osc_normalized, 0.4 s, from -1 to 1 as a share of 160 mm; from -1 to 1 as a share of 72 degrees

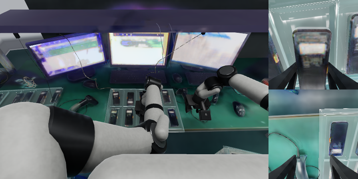R 466 -243 124, 0 0 -100, 1 100 0, 52. L 488 1 44, 0 0 -100, -12 -99 0, 45. Base. Camera 63 61 695, 70 0 -72, 0 -100 0

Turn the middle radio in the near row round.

[0.000, 0.000, 0.000, 0.000, 0.000, 0.000, -0.16, -0.001, 0.007, -0.098, -0.002, -0.002, 0.081, 1.00, 0.000, 0.000, 0.000]
